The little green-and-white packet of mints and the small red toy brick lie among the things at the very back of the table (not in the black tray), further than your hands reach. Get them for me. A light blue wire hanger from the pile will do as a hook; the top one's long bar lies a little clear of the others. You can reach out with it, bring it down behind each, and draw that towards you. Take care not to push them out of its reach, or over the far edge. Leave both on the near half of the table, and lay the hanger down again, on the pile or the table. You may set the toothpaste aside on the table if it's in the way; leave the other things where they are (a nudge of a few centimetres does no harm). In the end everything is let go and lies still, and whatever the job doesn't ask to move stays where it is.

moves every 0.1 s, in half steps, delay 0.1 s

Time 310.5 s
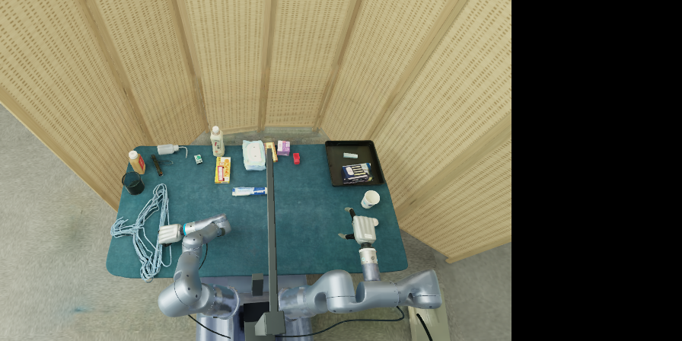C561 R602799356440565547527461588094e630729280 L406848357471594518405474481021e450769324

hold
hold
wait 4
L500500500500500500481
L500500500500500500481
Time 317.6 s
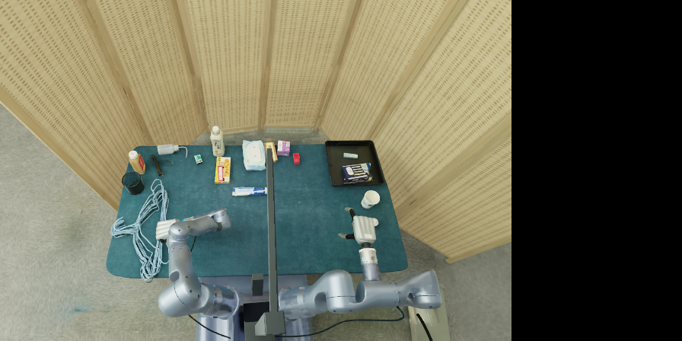C561 R602799356440565547527461588094e630729280 L407832357471594517405474482004e438757331

hold
L506496507500508498500
L513490513497514497500
L520482524497522495500
L527478535496532493500
L529476545496538493500
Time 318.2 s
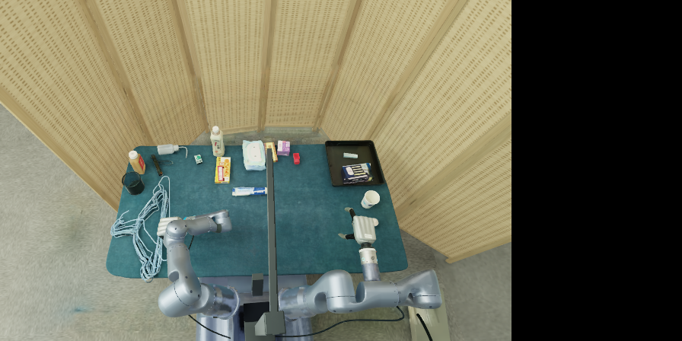C561 R602799356440565547527461588094e630729280 L412829361478596519402478498004e435753332

L530474550496542491500e480444519
L530474557496546491500e478436520
L528474559494546491500
L527478562493546489500
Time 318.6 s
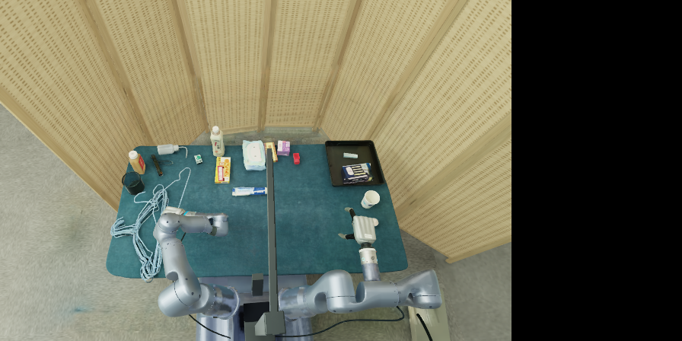C561 R602799356440565547527461588094e630729280 L418825372491598520406485530004e430742334

L524476566495546489500
L517480566495544489500
L513482567495544489500
L510484568495544489500
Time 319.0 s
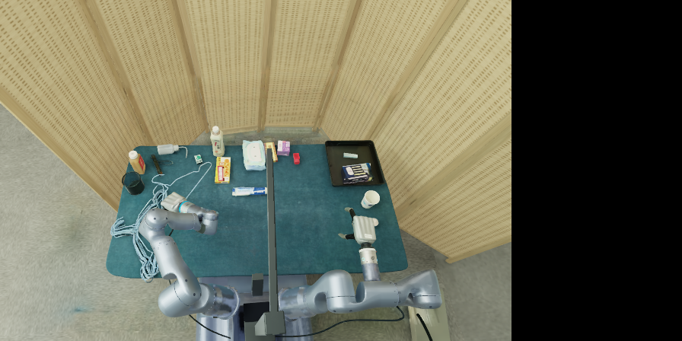C561 R602799356440565547527461588094e630729280 L422820385505599516420494560004e422731332

L508484570495544489500
L505486573495546489500
L499486576497546488500
L495488577495544489500
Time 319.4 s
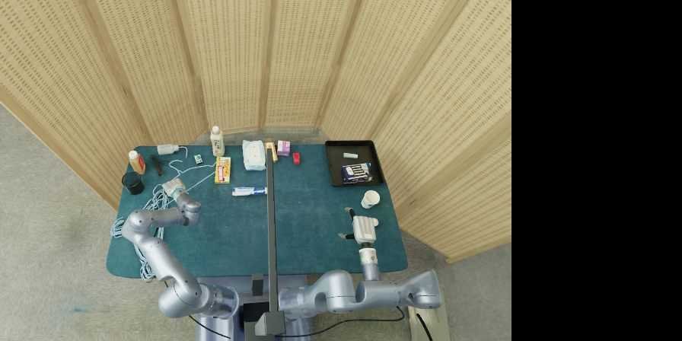C561 R602799356440565547527461588094e630729280 L423817400516598508444502583004e415722328

L495490577495544489500
L496492571495540487500
L496496561495534489500
L503494547498524490500
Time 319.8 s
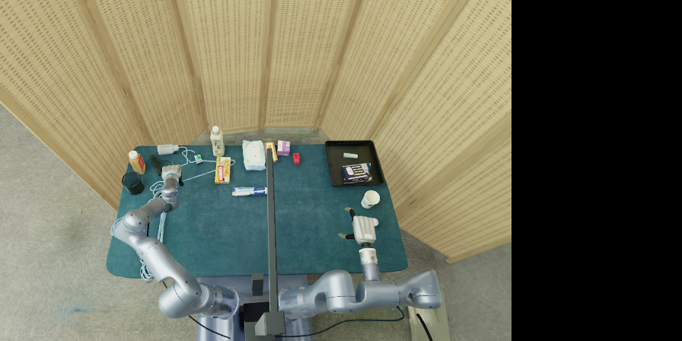C561 R602799356440565547527461588094e630729280 L420816415523597498471509595004e417718329

L510496535498518490500
L508498517499510494500
L508494508e507500503
hold
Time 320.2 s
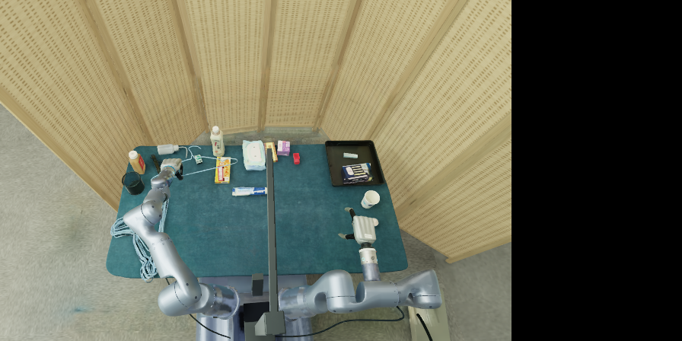C561 R602799356440565547527461588094e630729280 L421815419527596496477510597004e423717333

L498502499
hold
hold
hold
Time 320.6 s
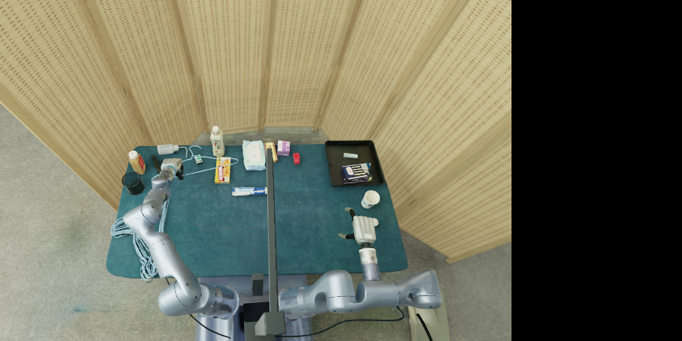C561 R602799356440565547527461588094e630729280 L421815419526596496477510597004e422717333

hold
hold
L500514502
L500528502
L500548502
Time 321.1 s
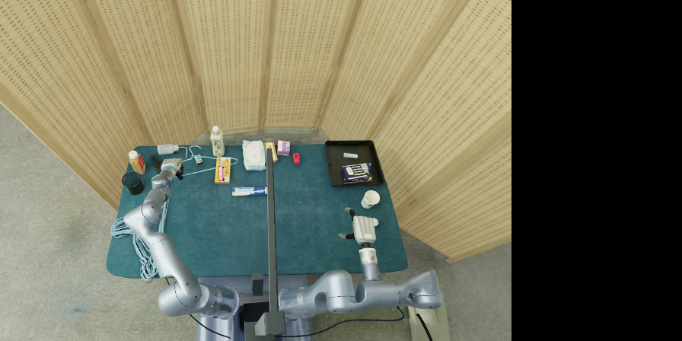C561 R602799356440565547527461588094e630729280 L421818419526596496477510597004e423720333

L499558504
L500558502
L502552500
L500540500
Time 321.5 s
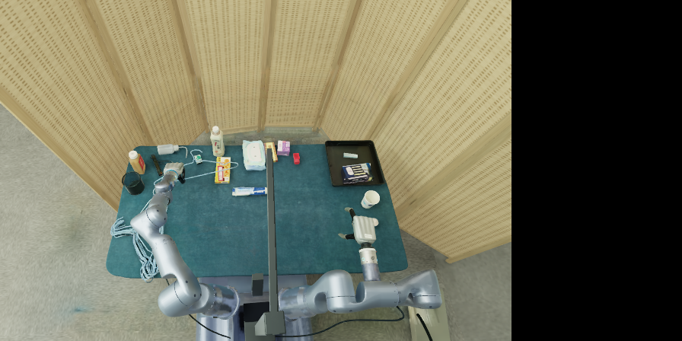C561 R602799356440565547527461588094e630729280 L421830420526596496477510597004e423730334

L500534498
L499518486
L497508470500504500500
L491500463501504498500
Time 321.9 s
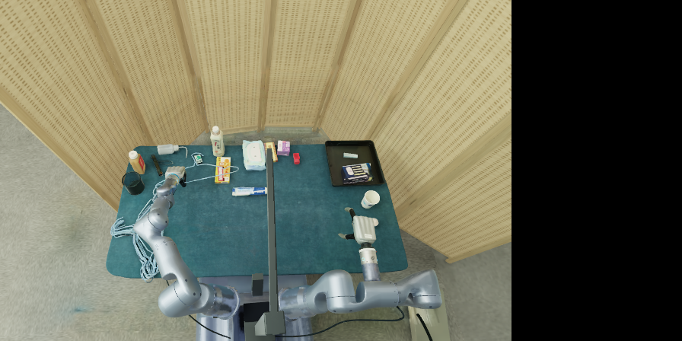C561 R602799356440565547527461588094e630729280 L421834416526596495480511597004e420735330

L486498458502506500500
L484500442502508500500
L483502426504510501500
L474502407504514501500
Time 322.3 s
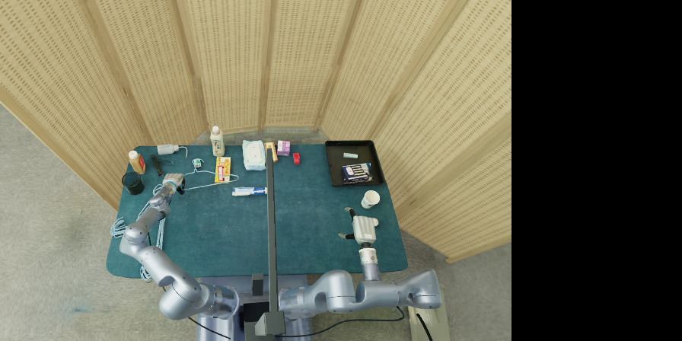C561 R602799356440565547527461588094e630729280 L419834402526596495488509599004e404738314

L472502398502516501500e440504399
L473502391502516501500
L478504390502518500500
L478504390502518500500
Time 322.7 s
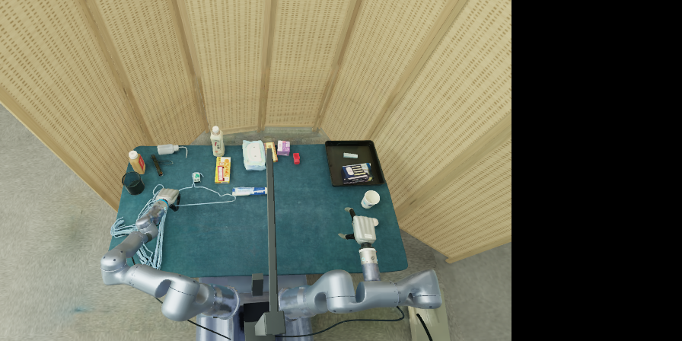C561 R602799356440565547527461588094e630729280 L415835382525597493499507600004e395739295

L478504390502518501500
L480504390504520499500
L480504390504520499500
L482504389502520500500e506502404
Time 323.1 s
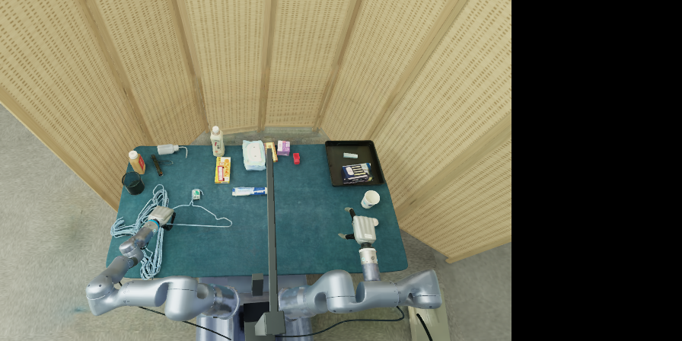C561 R602799356440565547527461588094e630729280 L410836360524597492512505599004e392738276

L487504390502520500500e512504409
L483508399503522505500
L488504412502516500500
L494502438502512500500
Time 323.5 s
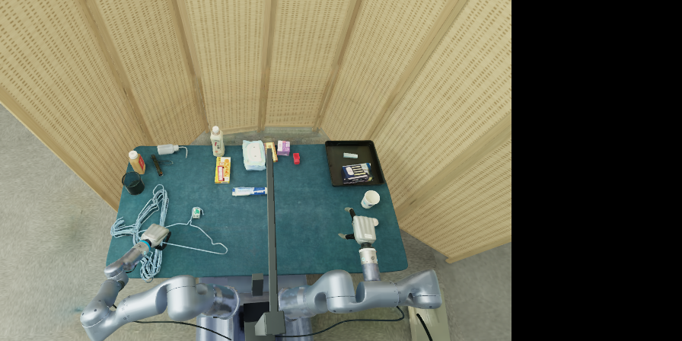C561 R602799356440565547527461588094e630729280 L407837339522597490526504597004e394738262

L496502456502508500500
L499498494
L499498521
L502496528506500499500
